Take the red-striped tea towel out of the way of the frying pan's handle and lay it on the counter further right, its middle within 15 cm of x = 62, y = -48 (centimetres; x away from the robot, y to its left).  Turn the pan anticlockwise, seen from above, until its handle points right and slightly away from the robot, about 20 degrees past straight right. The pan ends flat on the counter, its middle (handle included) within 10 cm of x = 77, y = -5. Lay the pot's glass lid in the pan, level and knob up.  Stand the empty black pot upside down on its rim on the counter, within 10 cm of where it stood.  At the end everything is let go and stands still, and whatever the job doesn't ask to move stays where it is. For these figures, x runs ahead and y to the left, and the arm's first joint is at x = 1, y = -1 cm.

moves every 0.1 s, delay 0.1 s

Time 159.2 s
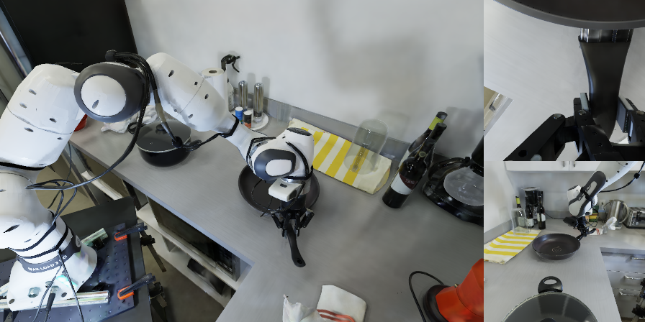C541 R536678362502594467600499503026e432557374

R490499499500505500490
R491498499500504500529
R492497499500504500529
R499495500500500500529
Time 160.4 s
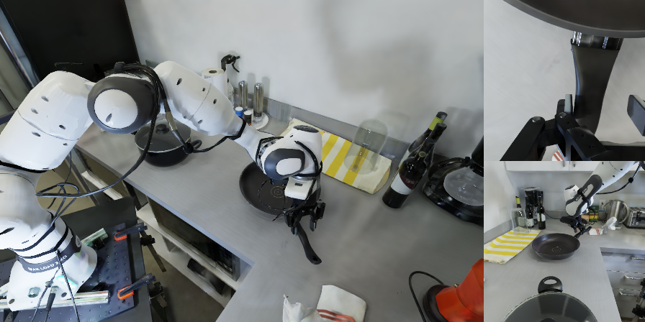C541 R547677365509595469596500528055e436562373

R556496518499472499500
R552496519499474498500
R549496519499476498500
R540495514499481498500
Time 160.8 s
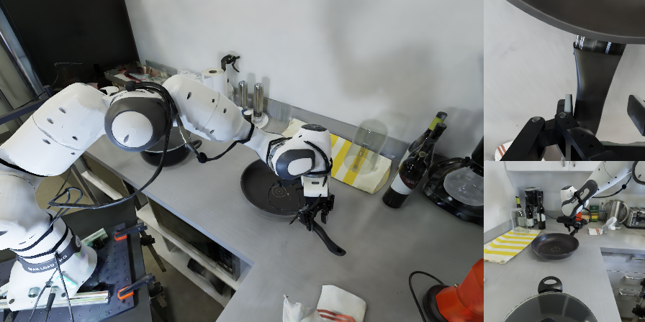C541 R562678371518595473584500554055e442571370

R533494510499485498500
R523493504498490498500
R517491499498494499500
R512490497499497499500
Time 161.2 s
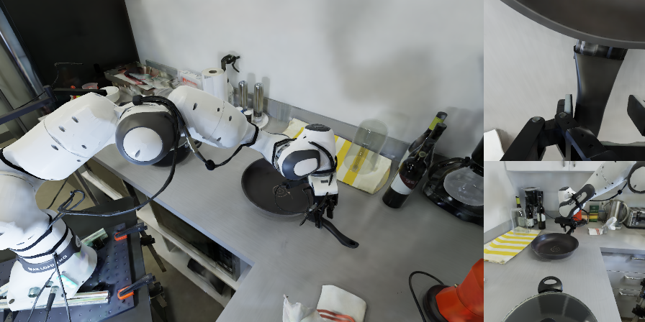C541 R568679375522595476576499565055e444578369

R510489496
R508489495
R507489495
R506490495
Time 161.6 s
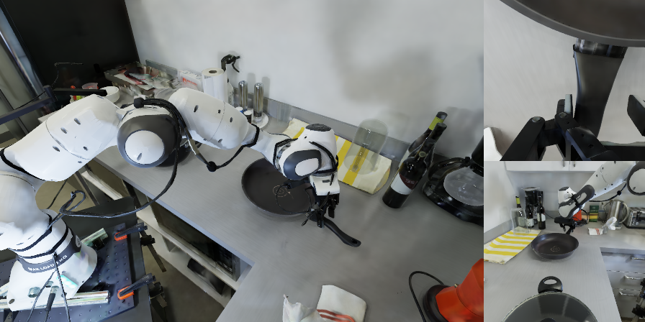C541 R570679376523594476575498566055e445579369

R503493496
R500496498
hold
R497501501
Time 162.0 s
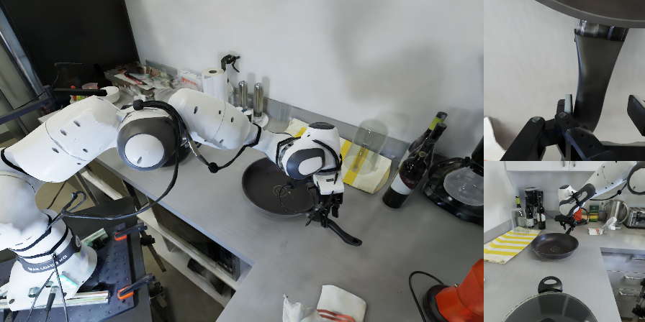C541 R572677374524594476575498567055e445579367

R497501501
R498501500
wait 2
R501501501
R502501503500500498500
R507501508502499496500
R512502513504499494500
R517502516506498492500
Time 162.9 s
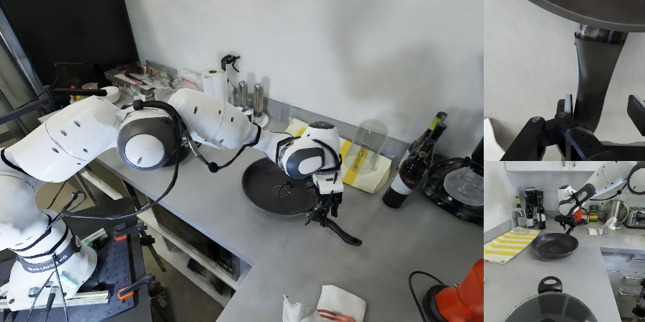C541 R571677375523594476574499567055e445579367

R519503518507498491500
R518503516507498491500
R516503514507499492500
R515503513507499492500
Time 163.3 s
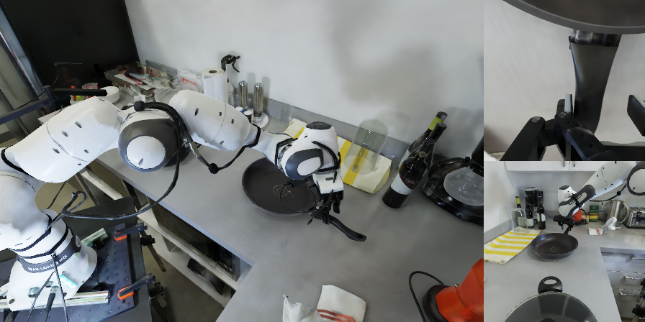C541 R575677379529593480572492569055e446580367

R514503512508500493500
R513503512508500493500
R510503510507500495500
R510502510507500495500
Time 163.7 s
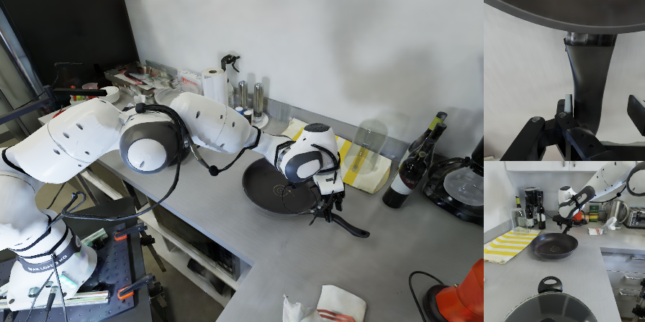C541 R578677381534593484571486569055e446581367

R510502510507500495500
R509502509506500495500
R507502508505500496500
R506502507504500497500
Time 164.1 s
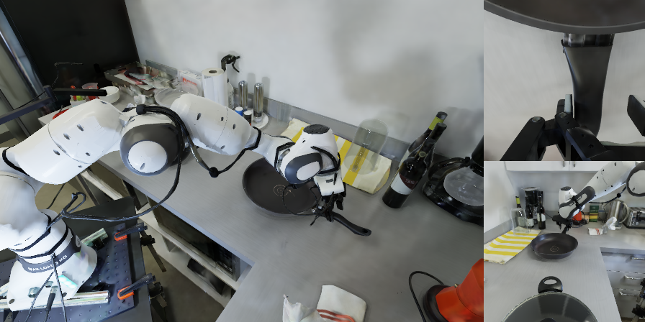C541 R579677382536592486570483569055e446581367

R505502506504500497500
R505502506504500497500
R505502506504500497500
R504502504503500498500
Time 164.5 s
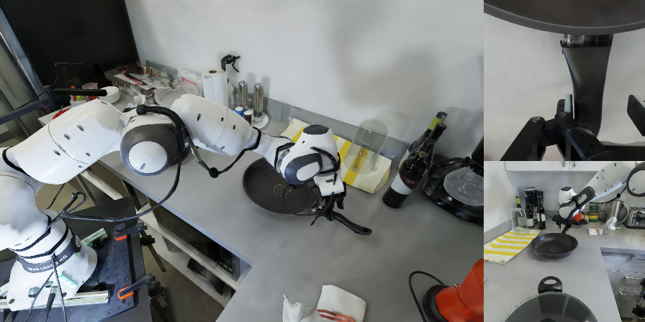C541 R580677383537592487570482569055e446581367

R502501502
hold
hold
hold
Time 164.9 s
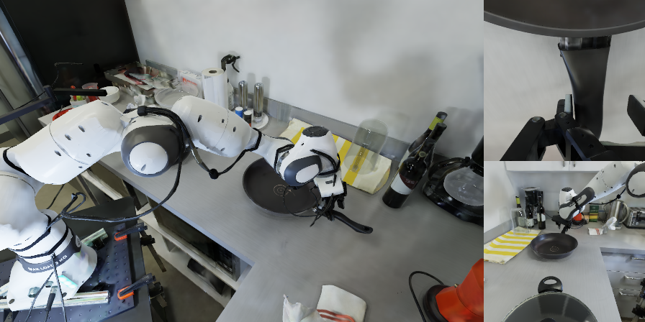C541 R580678384538592489570479568055e446582367

hold
R497496499500500500505
R495493499500500500505
R489483498500500500505
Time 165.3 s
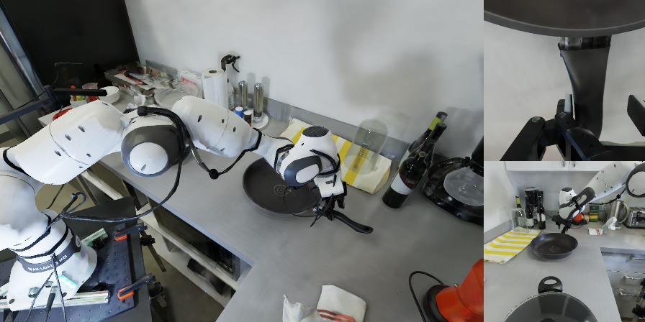C541 R581678384539592489570479568058e446582367

R482473497
R468460501
R456451506500501503500
R439450516500502505506
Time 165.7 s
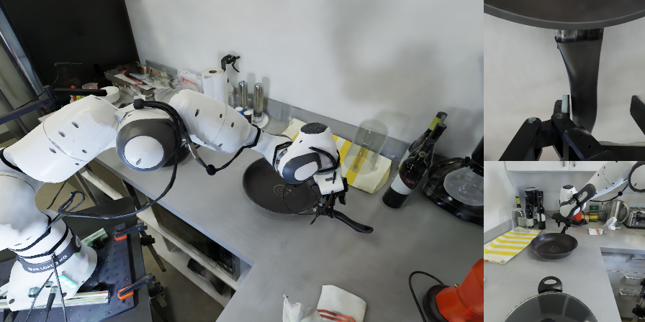C541 R581674384541591490569476568060e445578367

R425453522499503506506
R411462528499505507507
R402470531499506508500
R397475531499507509505
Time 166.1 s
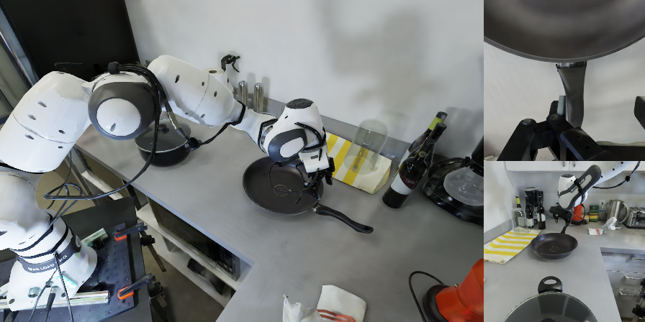C541 R565660396538592494569477569068e435559371

R396476529499508509500
R396476527499508509506
R397475525499508509500
R398474525499508509506
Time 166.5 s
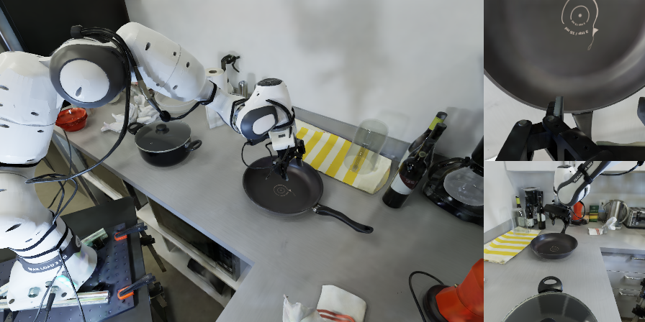C541 R541654412531595495572479566074e421545374

R400474524499509509500
R402474524499509508505
R403475524499508508500
R404476525499508508505
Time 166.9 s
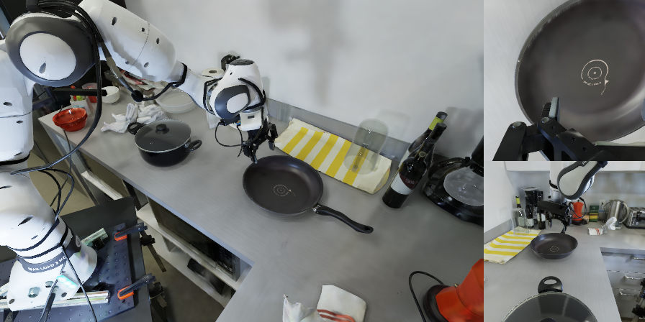C541 R515648427524597497576483563080e409535373

R405476525498508508500
R407477525498508507500
R409478525498508507500
R411482525498508506500
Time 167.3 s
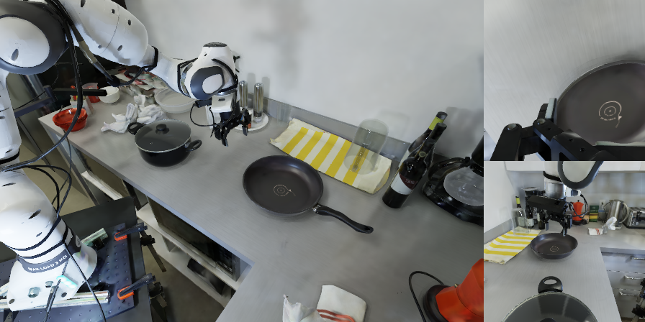C541 R490642441517599499579487560084e398528370

R413485524498508506500
R415489524498508505500
R416492525498507505500
R417494525498507505500
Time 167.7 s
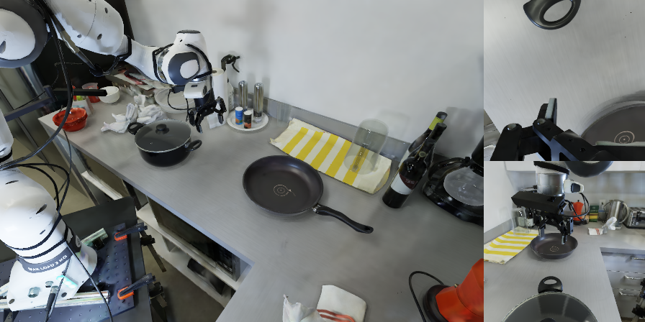C541 R466638455512599500581490557084e391525369

R418495525498508506500
R419495525498508506500
R421495526498508505500
R422494527498507505500
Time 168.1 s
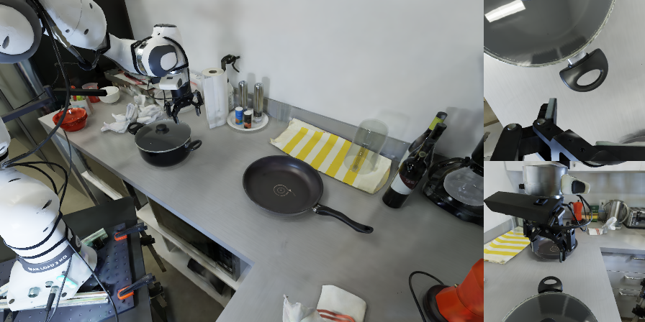C541 R441637468507600501583493555084e386525370

R424494529498507504500
R431494527497507504500
R439496525497507504500
R456498518496507503500
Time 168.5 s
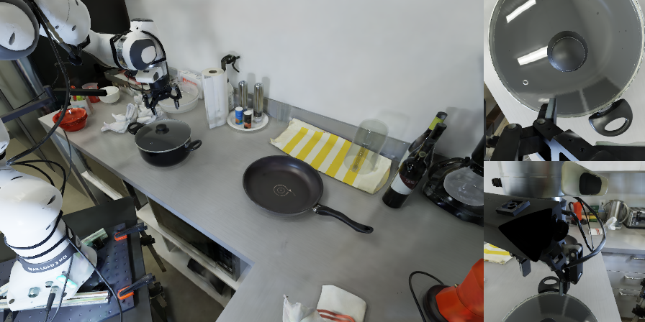C541 R418635480503600504584495554084e382525372

R470501511496507502500
R486502503495506501500
R495502498495506501500
R499502495495505501500
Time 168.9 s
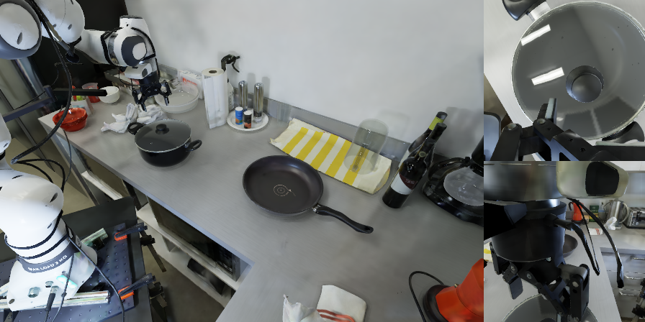C541 R408634486501600504585496553084e381526374

R500501493495505501500
R500501492495505500500
R500501492495505500500
R501501494496504500500
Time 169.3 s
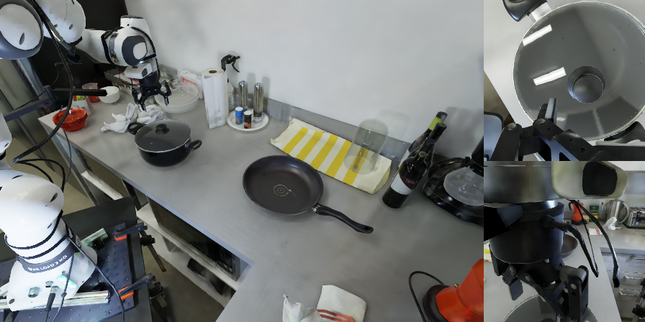C541 R408635485501600503586498551084e381526375

R501501496498503500500
R501501498
hold
hold
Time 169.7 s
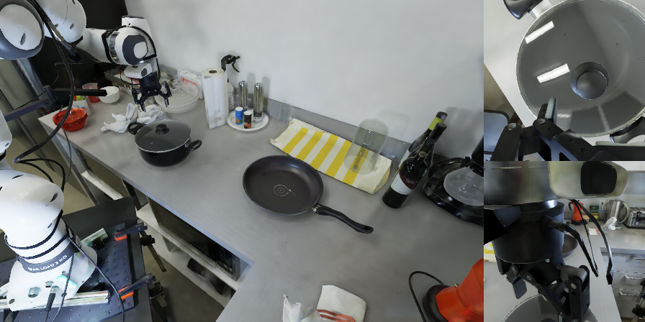C541 R408635484500600500587500548084e381526376

hold
hold
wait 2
R501504499500499499491
R502508498500499499491
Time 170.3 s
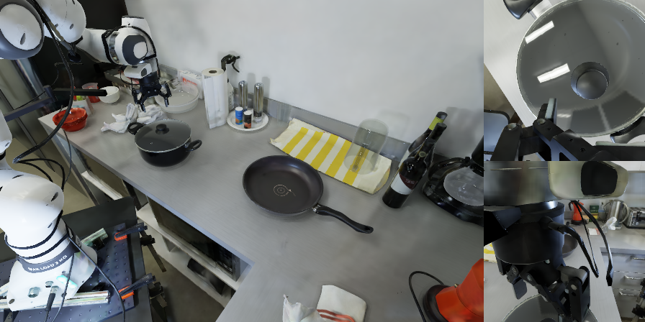C541 R408635484500600500588500548083e381526376

R503519496500499499489
R505529494
R505537494
R505541495
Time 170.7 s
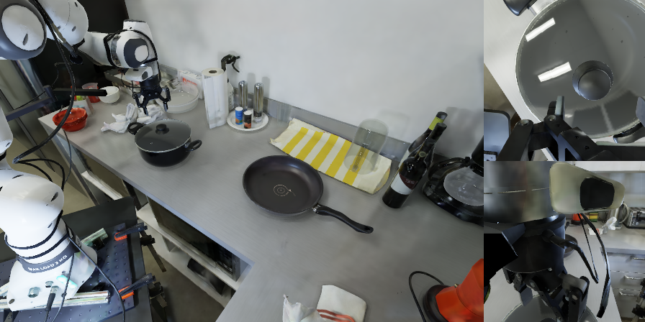C541 R408638483500600499588501548070e381527377

R504539497
R503536499502498499500
R503529500503498499500
R503524501503498499500
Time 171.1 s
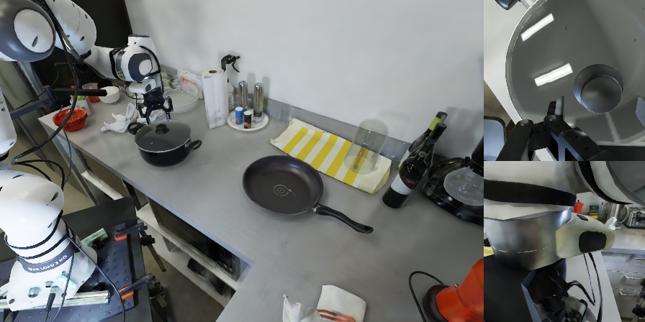C541 R409650482500600498588501548070e382529381

R503517501503498499500
R503512501503498499500
R502507501503498499500
R502504501503498499500
